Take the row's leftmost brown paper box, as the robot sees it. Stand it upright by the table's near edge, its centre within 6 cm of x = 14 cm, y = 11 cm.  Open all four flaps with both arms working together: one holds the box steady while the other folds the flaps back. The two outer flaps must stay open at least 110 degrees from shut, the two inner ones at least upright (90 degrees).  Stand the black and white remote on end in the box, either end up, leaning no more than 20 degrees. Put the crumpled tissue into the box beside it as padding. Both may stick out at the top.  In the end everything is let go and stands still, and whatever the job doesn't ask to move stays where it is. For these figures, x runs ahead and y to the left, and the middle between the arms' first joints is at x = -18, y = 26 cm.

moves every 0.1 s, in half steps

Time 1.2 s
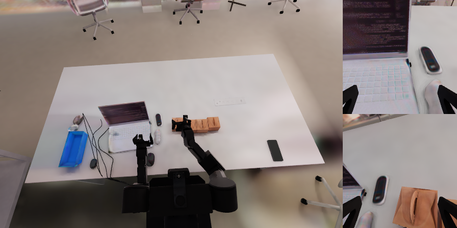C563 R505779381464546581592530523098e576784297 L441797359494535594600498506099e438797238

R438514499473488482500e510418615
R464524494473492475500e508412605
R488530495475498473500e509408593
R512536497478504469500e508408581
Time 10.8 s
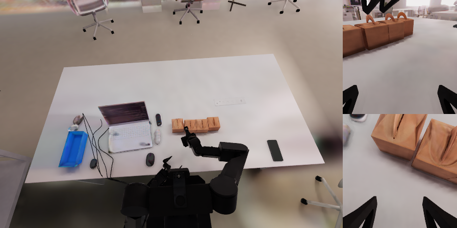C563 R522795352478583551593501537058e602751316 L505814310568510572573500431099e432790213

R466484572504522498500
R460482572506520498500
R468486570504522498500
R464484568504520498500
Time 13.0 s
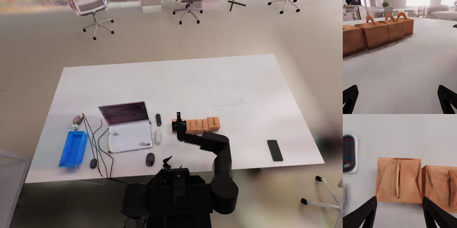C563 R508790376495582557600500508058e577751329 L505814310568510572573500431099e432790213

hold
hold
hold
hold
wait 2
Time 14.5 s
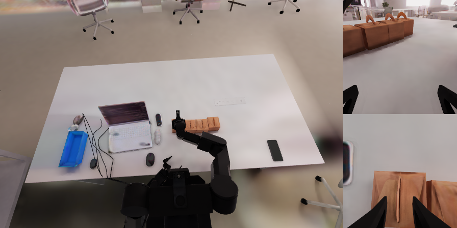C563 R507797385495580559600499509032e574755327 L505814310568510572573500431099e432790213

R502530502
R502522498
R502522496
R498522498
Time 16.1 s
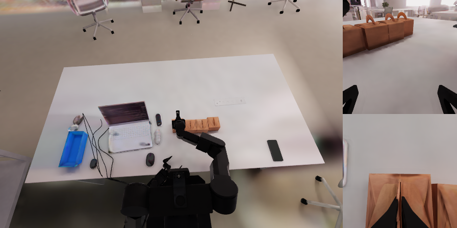C563 R507803387496582558600500508004e572758326 L505814310568510572573500431099e432790213

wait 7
R494472494
R487446489
R481428473504492500497
R482418463508488500497
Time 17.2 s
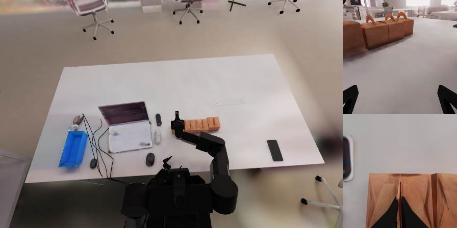C563 R505797381495583555600501507004e572755327 L505814310568510572573500431099e432790213

R489444443506482500497
R505472438506482500497
R512488431504484500497
R507488454504488500497
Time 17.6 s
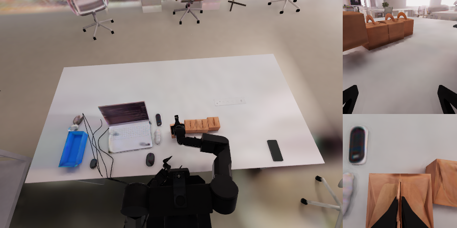C563 R505791370490582557599501517004e577753327 L505814310568510572573500431099e432790213

R505496446500486498497
R511494437502486498497
R514494425502482500497e535506486
R509498448500488500497e525508487
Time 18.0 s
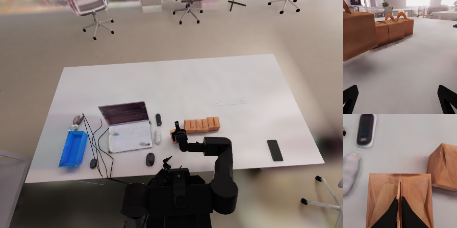C563 R505791358485582556597501525004e582754325 L505814310568510572573500431099e432790213

R523504451500486500497
R539500450502480500497
R556504435500478500497
R536502458500486500497
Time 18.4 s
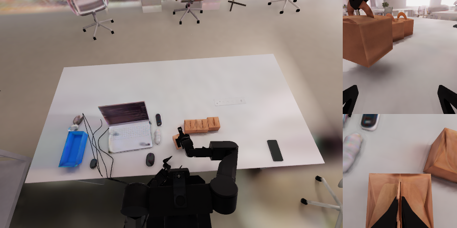C563 R512793348479582554593500536004e592756319 L505814310568510572573500431099e432790213

R536500466500484500497
R548502467502478500497
R576510460498482498497
R561502479500492498497
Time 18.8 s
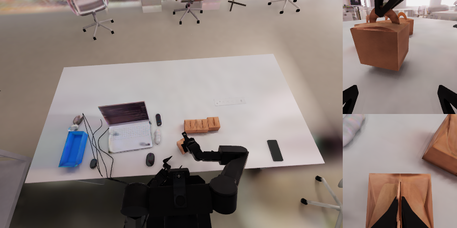C563 R521796341473583549587499548004e605755311 L505814310568510572573500431099e432790213

R537490486502490502497
R527492483502486504497
R545498484502492500497
R541498488502496498497
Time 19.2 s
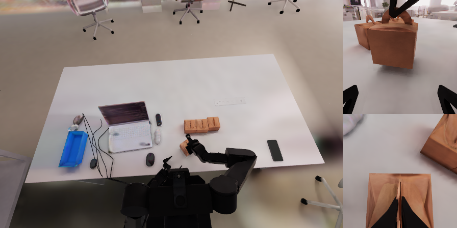C563 R526797338468582548583500555004e614752306 L505814310568510572573500431099e432790213

R525492489502494500497
R519492491
R522494497500498500497
R518494495500496500497
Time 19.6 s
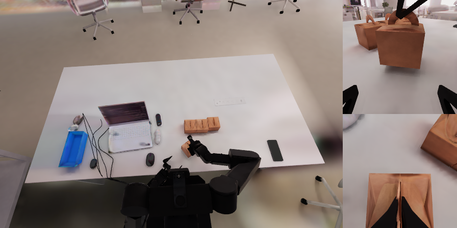C563 R529797336466582546581501558004e617750303 L505814310568510572573500431099e432790213

R520492497502496500497
R522494495502496500497
R518494497
R510492499
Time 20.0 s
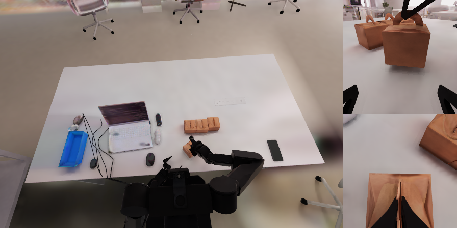C563 R531798335465582545580500560004e621748301 L505814310568510572573500431099e432790213

R504490500
R502490502
R504490502
R504490502
R504492502
R504494504
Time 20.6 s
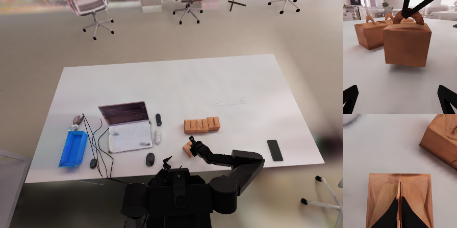C563 R532797334465582545580500561004e621748300 L505814310568510572573500431099e432790213

R502496502
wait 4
R500520500
R500538500
R504546500
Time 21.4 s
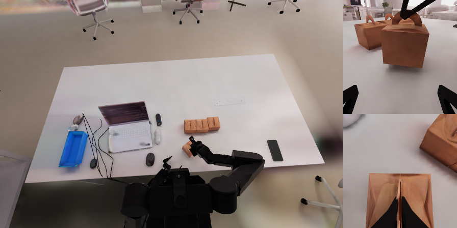C563 R531799335464581547579500561004e621748300 L505814310568510572573500431099e432790213

R506546498
R502528498
R500518496
R496512496498498498527 L519504513
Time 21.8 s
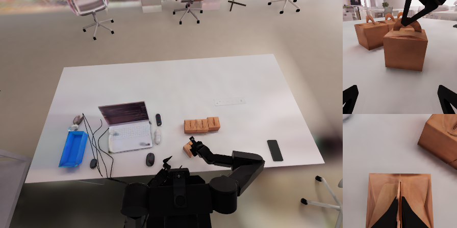C563 R532802336465581547580500560007e621749299 L505815310569510572572500431099e432790213

R496512496498498498527 L539510528
R496506496490500493540 L552512535
R496500498485500489540 L554508533
R492492506488498491540 L543508520
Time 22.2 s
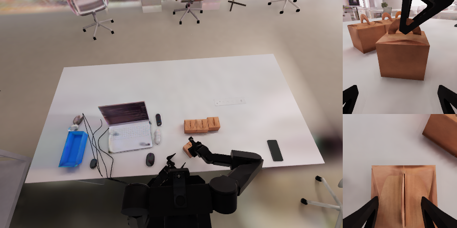C563 R532803334469586540580501560061e620749301 L512816316569510572572501431099e437794219

R493486512492498492533 L531510516
R498494506492500492519 L529508516
R496494506494500496508 L529504516
R496496506494500496500 L525502513
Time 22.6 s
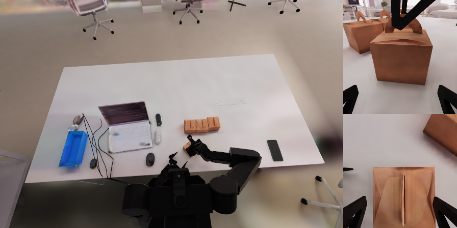C563 R532802334473590534580501560084e618748304 L516818319569510572572501431099e441795222

R498494508496500494500 L524502509
R496494508496498496500 L524502509
R496496506 L520500507
R500494506490500491500 L514498505
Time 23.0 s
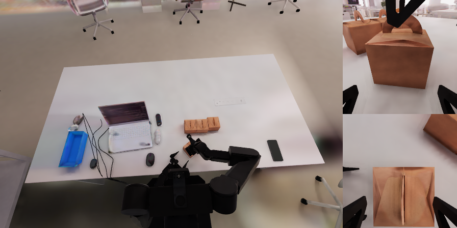C563 R532802334476592530580501561084e616747306 L518819320569510572572501431099e442796224

R500488506483500485500 L510498503
R491484516494500492500 L510498503
R493492512 L510498503
L508498502
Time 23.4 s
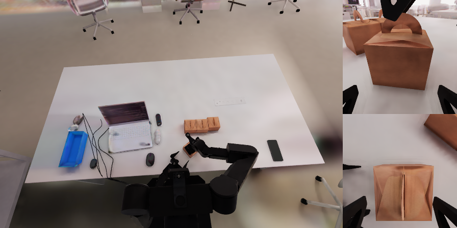C563 R531800334481595524580501560084e614745310 L519819320569510572572501431099e443796224

L504498500
hold
hold
hold
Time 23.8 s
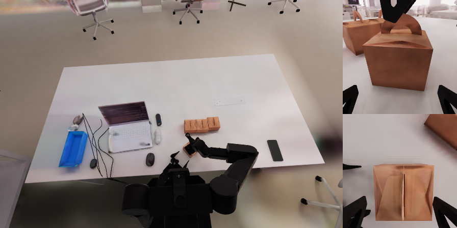C563 R532800335481595525580500560084e614745311 L519818320569510572572500431099e444796224

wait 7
R502500504492500496500 L513500513
R504500508487500489500 L527500525
R501500514485502489500 L530500536
R501502512485502489500 L520500535
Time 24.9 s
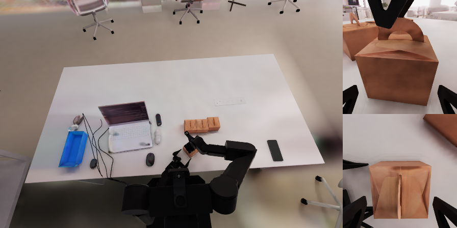C563 R532800336488598516580500560084e611743314 L524818325569509572572500431099e447797228

R503502510485502489500e480464535 L512508529
R503502510485502489500e480456539 L511508525
R505496514495500490500 L509506519e494504528
R504502504492502494500 L509504515e491502526
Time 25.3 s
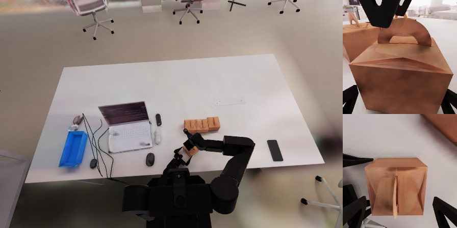C563 R533800338494599508580500559084e607737320 L527818330568509572573501431099e449798233

R502506496488502493500 L509504511
R502502504490502493500e485466525 L503508510
R500500506492500496500e482458527 L503508510
R505496510 L506506508498506500500
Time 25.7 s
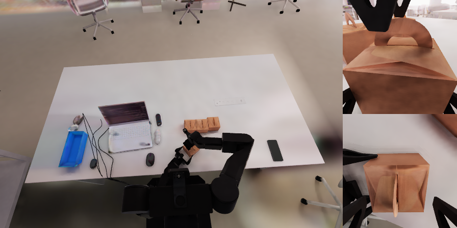C563 R533800339498600502581500559084e605732324 L528818331569510571572501430099e448799237

R502502500 L508504508498510500500
R500506492 L504502508498518500500e459500550
R500504492e493480510 L500506504498526500500e447496559
R500504492e493480510 L488514501502520506500
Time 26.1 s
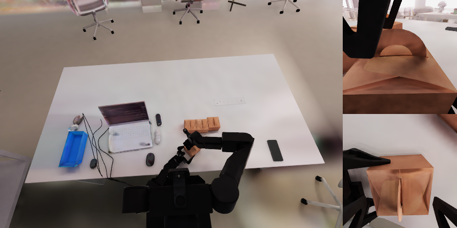C563 R533801338499600501581501559084e604731325 L532817332579509561561500421099e445799245

R502496502 L480518505
R496498498 L486512499
R496498500 L488510499
L488510499
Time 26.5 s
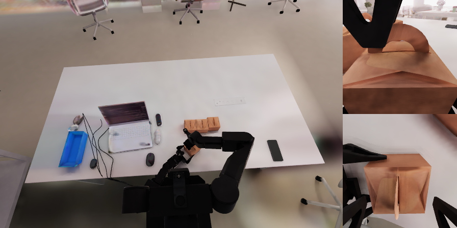C563 R534801338499600501581500559085e604729325 L531817332579510560561500421099e443799246

L488510499
L488510499
L492508498
L496504498
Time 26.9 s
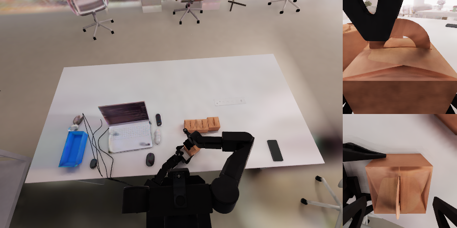C563 R533801338499600501581500559085e604729325 L530818332579510560561500421099e443799246

hold
hold
hold
L500500500500500500495
L500500500500500500495
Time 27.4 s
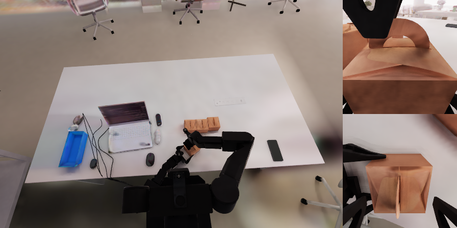C563 R533800338499600501581500559085e604729325 L530818332579510560561500421096e443799246

L500500500500500500491
L500500500500500500491
L500500500500500500495
L500500500500500500495
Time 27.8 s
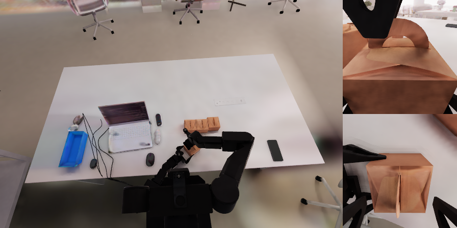C563 R533800338499600501581500559085e604729325 L530818332579510560561500421094e443799246

R500510500 L500500500500500500495
R500516500 L500500500500500500505
R502520498 L500502500
R504522500
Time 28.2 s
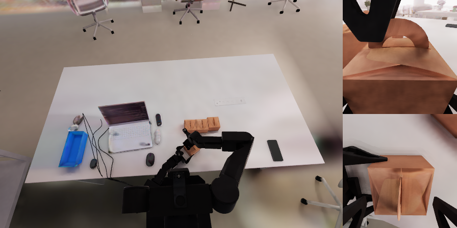C563 R532801339498600503580500559085e603729325 L530818332579510560561500421094e443799246

R506526500e494500504
R506528496e494500504 L500504500
R508518500 L500504500
R506506508
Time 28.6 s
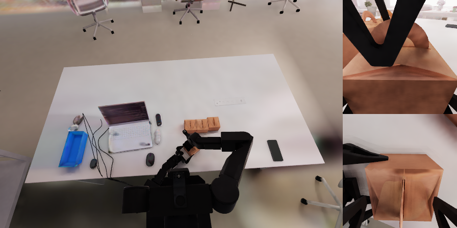C563 R533805337498600501580501559085e603730326 L530818332579510560561500421094e443799246

R506506508 L500504500
R504504506
R504504506
R504504506
R504504504
R502502502
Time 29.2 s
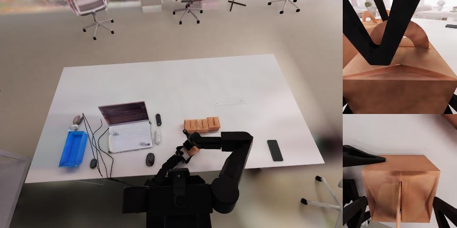C563 R533805338499600501581501559085e602730326 L530818332579510560561500421094e443799246

hold
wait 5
R504506496
R506510492
R508508492
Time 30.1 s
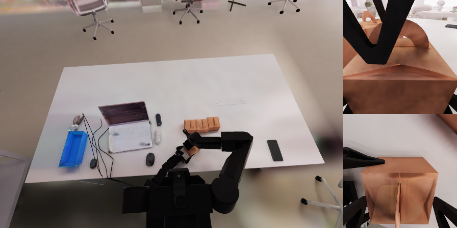C563 R533805339498600502581500559085e602730326 L530818332579510560561500421094e443799246

R507514490
R507518490
R508516492
R508518494
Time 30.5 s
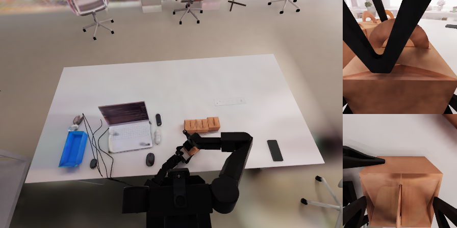C563 R533807338498600502581500559085e602731326 L530818332579510560561500421094e443799246

R506518496
R506516492
R506510492
R506508492
R506508492
R506508492
R504508492
R502508492
R502508492
R504508492
R504508492498500500495
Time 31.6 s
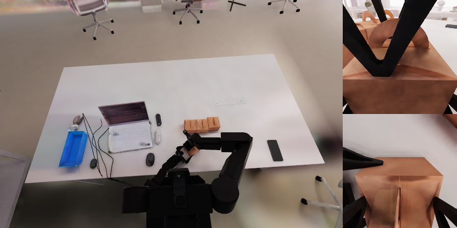C563 R533808338498600502581500559085e602732325 L530818332579510560561500421094e443799246

R502508492498500500495
R504508492498500500495
R504508492498500500492
R504508492498500498492
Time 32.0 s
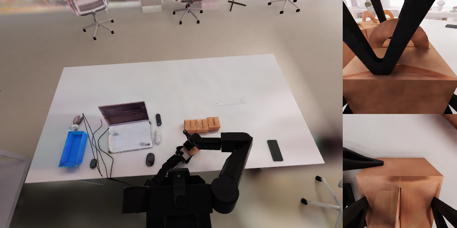C563 R533808338498600503581500559080e602732325 L530818332579510560561500421094e443799246

R504508492496500498492
R504508492496500498492
R506508494498502498495
R504508494498500500506
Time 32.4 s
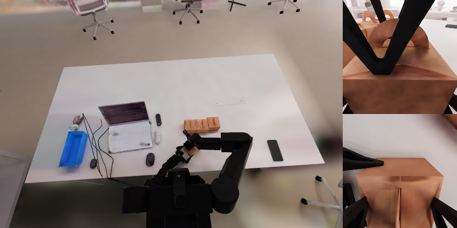C563 R533808338498600503581500559079e602732325 L530818332579510560561500421094e443799246

R500492496
R500476500
R496466508
R491462514
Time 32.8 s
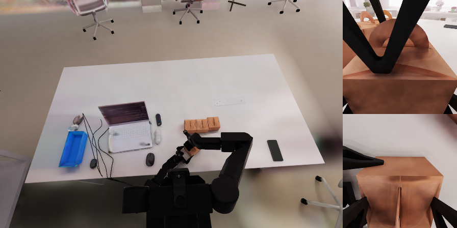C563 R534807338499600500581500559079e602731326 L531818332580509560560500420094e443799246

R483458521
R481458525 L496502502
R480462529 L496502502
R478468529506500502500e483472517 L496502504
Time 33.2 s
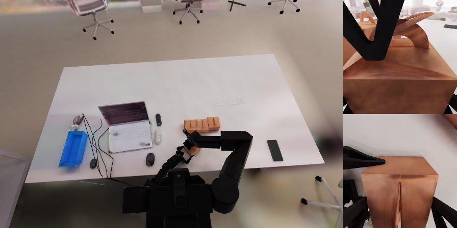C563 R533804339500600498581501559079e602729327 L531818332580509560560500420094e443799246

R476470531506500502500e483472517 L496502504
R476472531506498504500 L496502502
R483480521504500504500
R489484517
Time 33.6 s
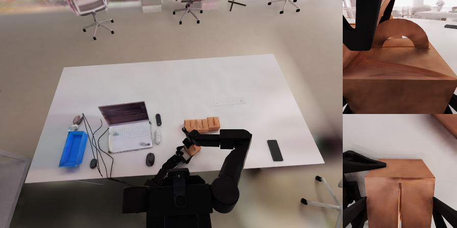C563 R532803341500600499581501559078e600727328 L531818332579509560560500420094e443799246

R489484515
R489484515
R487484515
R487484515
R489486513
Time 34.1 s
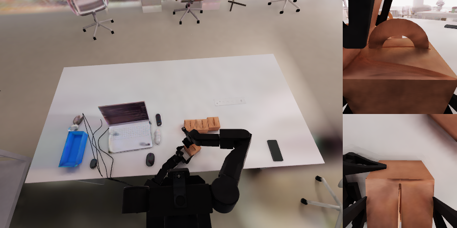C563 R531802342500600499581501559078e600726328 L531818332579509560560500420094e443799246

R491488510
R496490506
R498492504
R498494502
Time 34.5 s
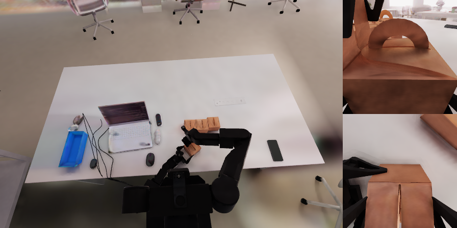C563 R530800343499600501581501559076e599726329 L531818332579509560560500420094e443799246

R502502496500500498506
R502506492
R504506494
R504504496498498500506
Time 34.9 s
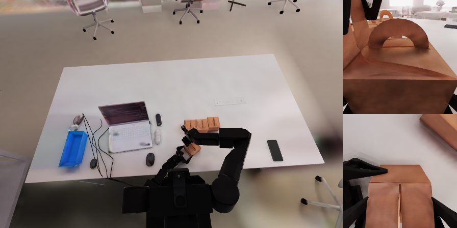C563 R530800344498600501581500559073e599725329 L531818332579510560560500420094e443799246

R502504496
R502504496
hold
R502502498500500500523
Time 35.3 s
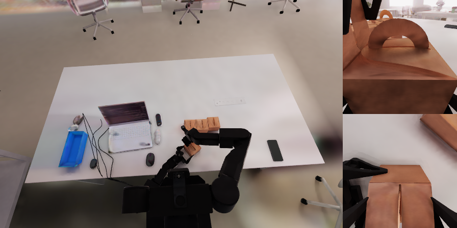C563 R530800344498600501581500559076e599725329 L531818332579510560560500420094e443799246

R500500498500500500523
R500500498500500500516
hold
hold
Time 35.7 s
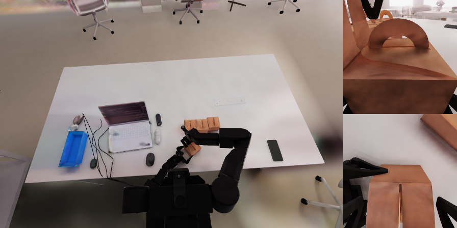C563 R529800343498600501581501559093e600725329 L531818332579510560560500420094e443799246

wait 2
R515500483
R528500467
R536502456
R535504452
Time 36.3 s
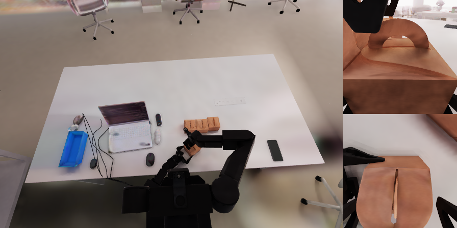C563 R534799338498600502581500558093e604725326 L531818332579510560560500420094e443799246

R518506465498498500495
R507504484498498500495
R500504498500500500495
R500504500500500500492
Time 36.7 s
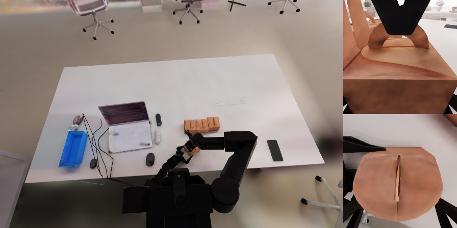C563 R536800335498600502581500559089e606725325 L531818332579510560560500420094e443799246

R500504500500500500495
R500504500500502500492
R500502500500500500492
R500502500500500500492
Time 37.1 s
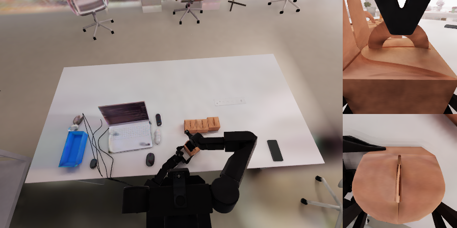C563 R536800335498600501581500559076e606725325 L531818332579510560560500420094e443799246

R500500502500500500492
R500500502500500500492
R500500502500500500492
R500500500500500500492
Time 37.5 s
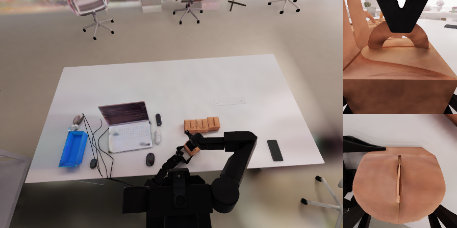C563 R536800335498600501581500559067e606725325 L531818332579510560560500420094e443799246

R500500500500500500492
R500500500500500500493
hold
hold
